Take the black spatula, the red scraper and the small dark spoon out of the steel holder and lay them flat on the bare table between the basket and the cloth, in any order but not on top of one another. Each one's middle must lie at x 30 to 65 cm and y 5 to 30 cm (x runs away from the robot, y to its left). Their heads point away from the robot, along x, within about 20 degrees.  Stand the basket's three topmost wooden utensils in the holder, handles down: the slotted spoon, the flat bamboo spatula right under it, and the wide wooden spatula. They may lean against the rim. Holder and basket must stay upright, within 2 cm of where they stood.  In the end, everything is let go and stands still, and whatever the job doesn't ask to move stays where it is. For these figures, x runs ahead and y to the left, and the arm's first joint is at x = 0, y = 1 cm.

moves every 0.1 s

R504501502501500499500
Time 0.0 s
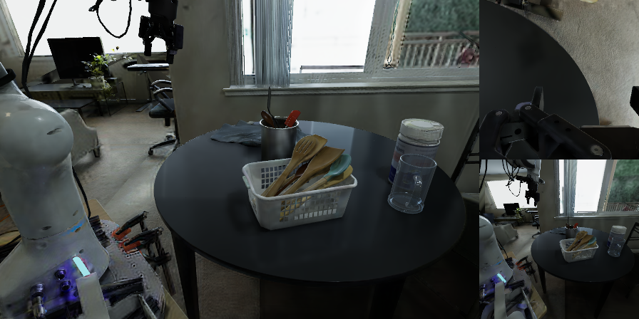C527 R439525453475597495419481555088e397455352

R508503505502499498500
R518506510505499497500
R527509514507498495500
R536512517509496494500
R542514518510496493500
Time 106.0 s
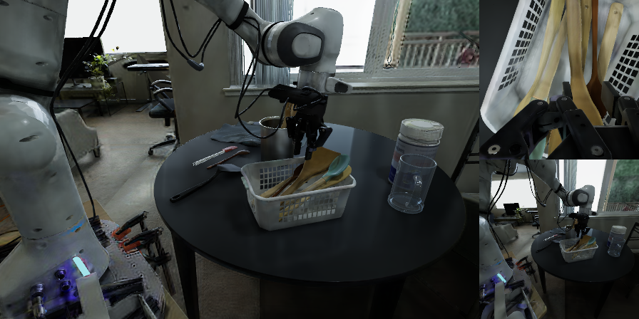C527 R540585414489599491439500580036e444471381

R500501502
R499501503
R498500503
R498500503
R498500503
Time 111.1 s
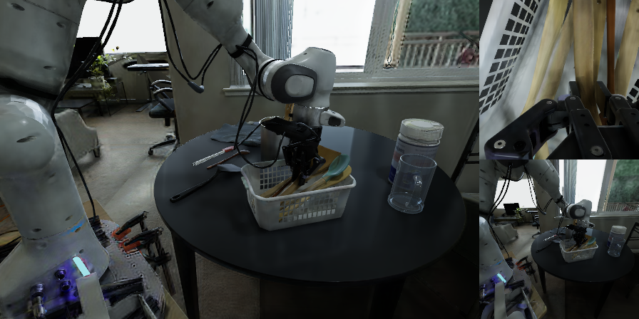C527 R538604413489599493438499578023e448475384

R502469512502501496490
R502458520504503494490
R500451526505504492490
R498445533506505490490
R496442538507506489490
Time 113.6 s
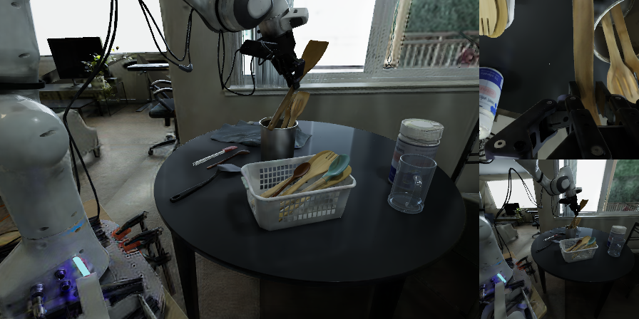C527 R541547462535591524451496587023e427461376

R503500503
R503500502
R503501501
R503502500
R503502499
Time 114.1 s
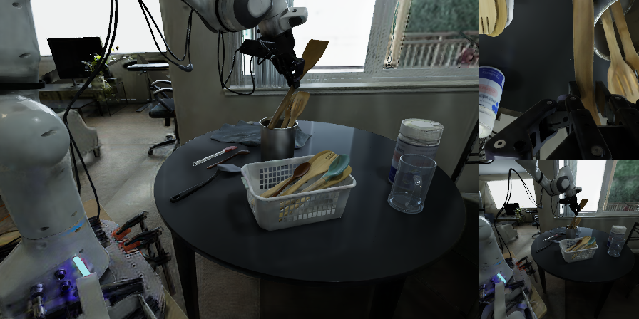C527 R541546463536591523452497588023e427461377

R502502500
hold
hold
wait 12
R500497504500500499490
R500495509501501498490
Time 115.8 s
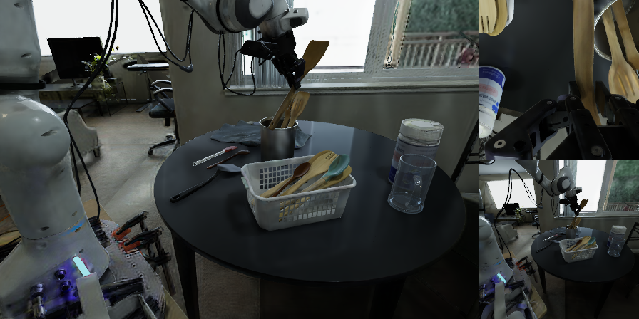C527 R542547463536591523452497588023e427462378

R502492521502502496490
R504490531504504494490
R506492541506505492490
R507496548506506490490
R506505550506506489490
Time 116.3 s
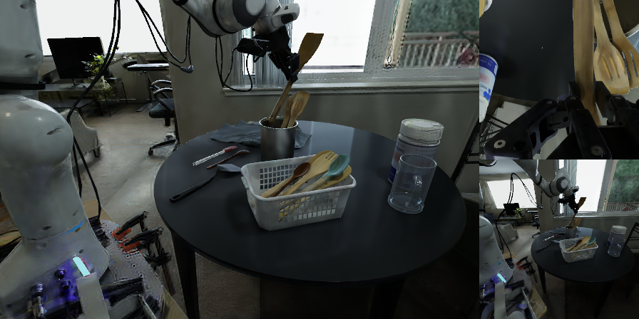C527 R541543474544586524456497590023e427463381

R505511551506505489490
R502521546505505490490
R500528542505504491490
R498535534503503492490
R496539529503502493490
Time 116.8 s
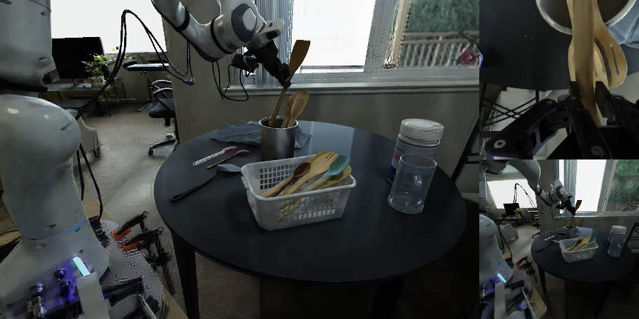C527 R539552489554580525460498592023e429468391

R495542523502502495490
R494544519502501495490
R493545514501501496490
R492546510
R494533506
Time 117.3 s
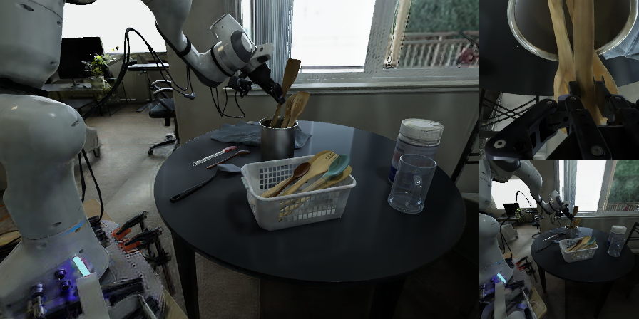C527 R536568495559578524462501592023e429474400

R495530503501499499490
R496527502
R496524501
R495524500500499500490
R495522500
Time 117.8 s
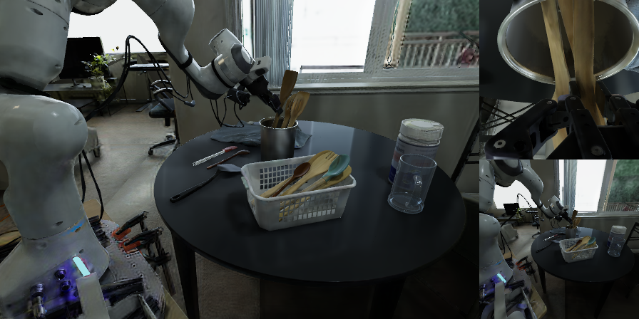C527 R535578496559577523461503592023e429478405

R496519500
R497515500
R497513500
R497513499
R497513499
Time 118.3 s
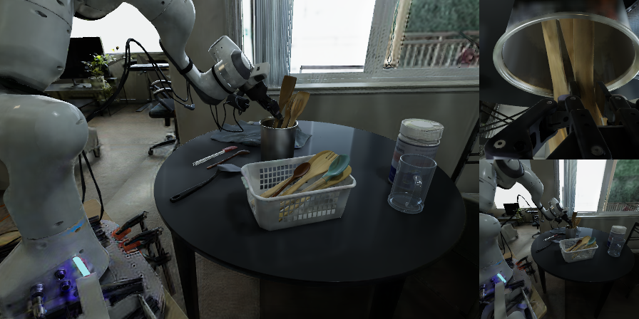C527 R534582496559577522461503592023e429479407

R497512499
R497511499
R497510499
R498508499
R498506499
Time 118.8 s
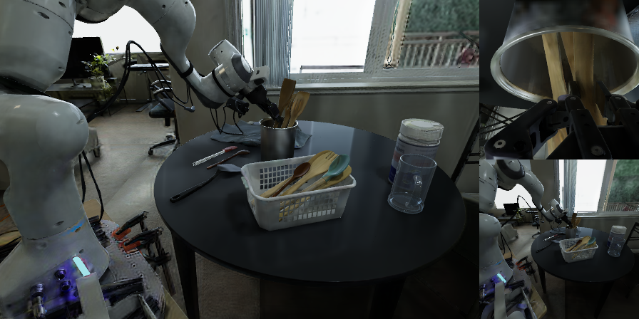C527 R534585496559577522461503592023e429481409

R498505499
R498504499
R498504499
R498504499
R498503499500500501514
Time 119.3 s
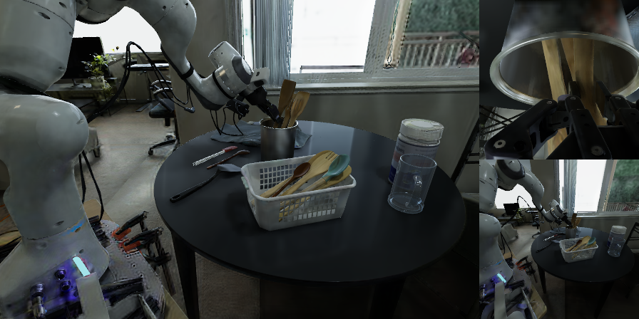C527 R534586495559577523461502592023e429481409

R499501500500500501514
R499500500500500501514
R499499500500500501506
hold
hold
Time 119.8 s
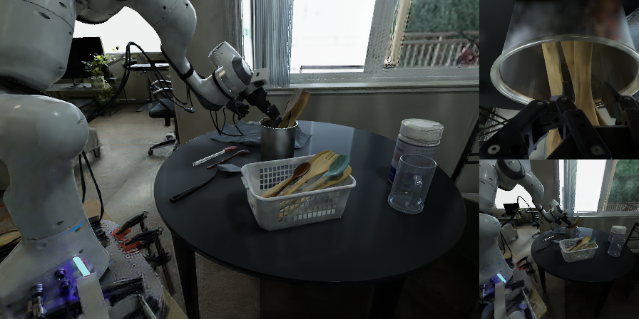C527 R533586495559577523461502592037e429481409

hold
hold
hold
R500498500
R500498500
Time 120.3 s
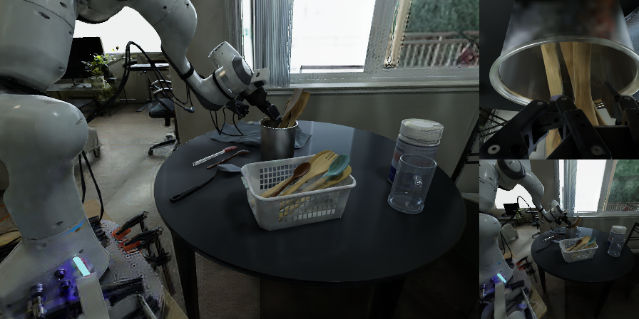C527 R533586496558578524461501592037e429481409

hold
hold
hold
hold
hold
R498495498
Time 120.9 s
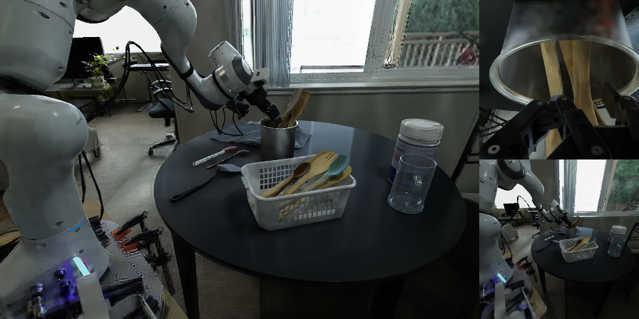C527 R533586495558578524461501592037e429480408

R496490497
R490478495
R485469492
R476457488
R470449484
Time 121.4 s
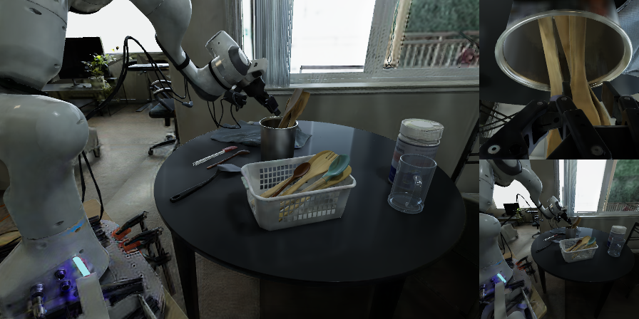C527 R531576496558578524461501592037e427476404

R468446482
R468447481
R473456482499499500540
R477464483499499499540
R483477485499499499540
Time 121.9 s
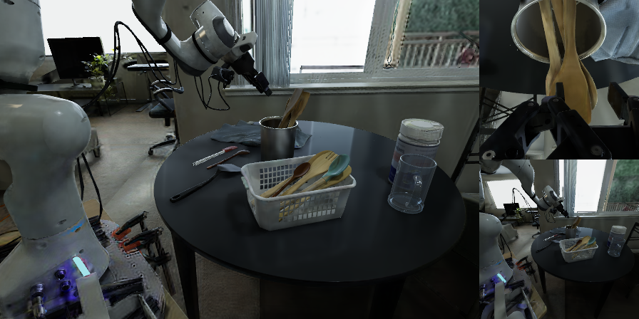C527 R522557492558578524461501592054e421466391

R488486488499500499539
R493494491499500499529
R496499493499500499520
R498502495499500499510
R499502495
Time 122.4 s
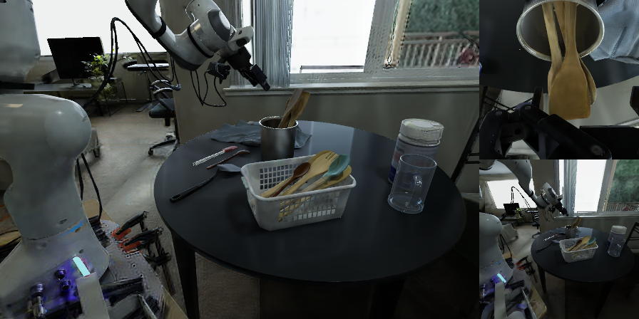C527 R519554491558578524461501592088e419463387

R500502496
R500501496
R500501497
R499500498
hold
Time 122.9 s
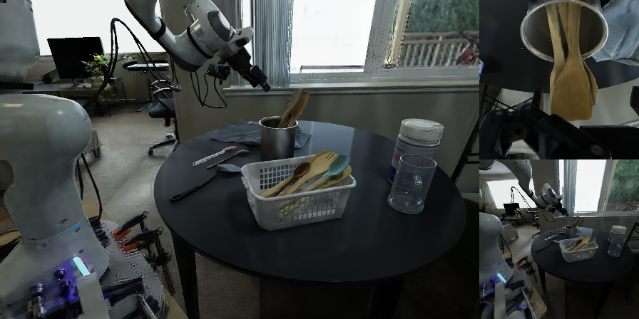C527 R519555490558578523460503591088e419463387

hold
hold
hold
hold
hold
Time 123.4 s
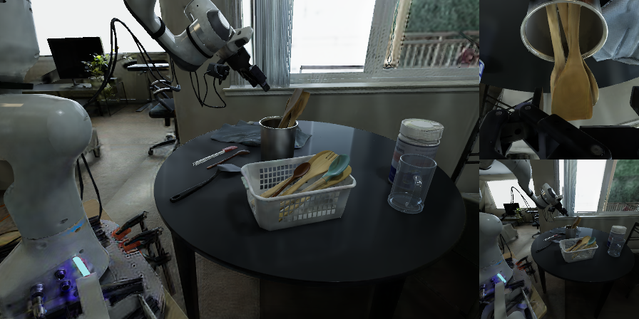C527 R519555490558578523461502592088e419463387

hold
hold
hold
hold
hold
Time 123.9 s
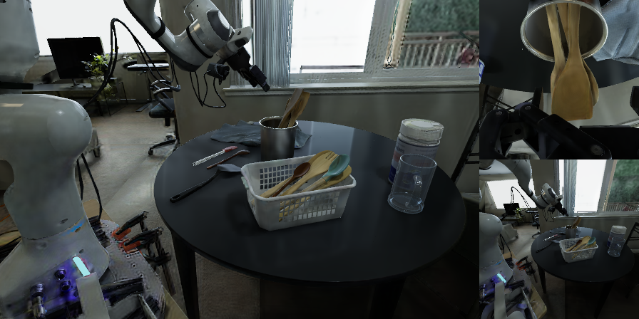C527 R519555490558578523461502592088e419463387

hold
hold
hold
hold
hold
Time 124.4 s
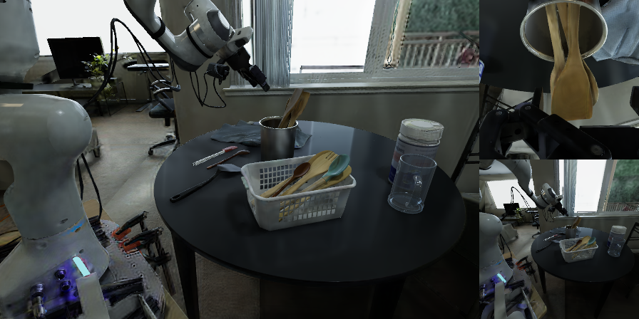C527 R519555490558578523461502592088e419463387

hold
hold
hold
hold
hold
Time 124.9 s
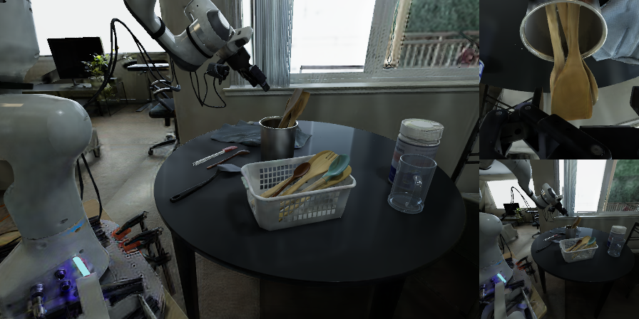C527 R519555490558578523461502592088e419463387

done
